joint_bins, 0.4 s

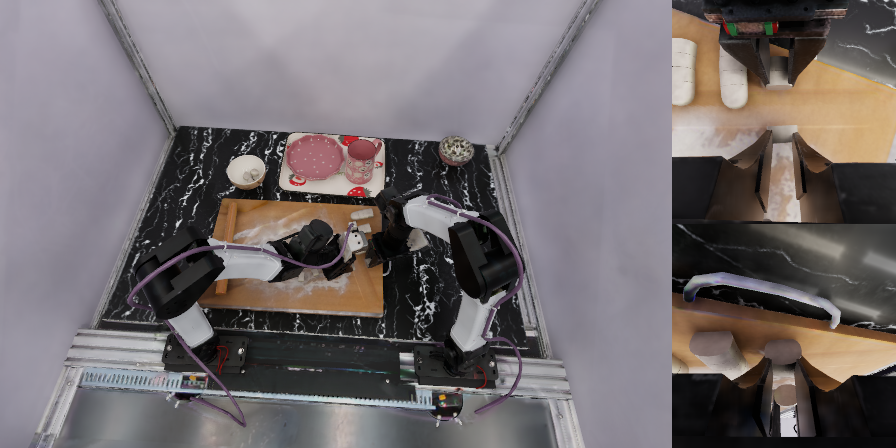R joints 27 107 66 -51 -9 97, 256 -102 33, -10 13 -99, -94 -34 5, 18. L joints -51 96 42 18 17 11, 229 -38 60, 27 -78 -57, -94 -34 1, 18. Camera -162 1 934, 51 0 -86, 4 -100 2

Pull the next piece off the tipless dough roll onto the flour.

125 128 128 127 128 125 0 163 106 127 93 172 168 0
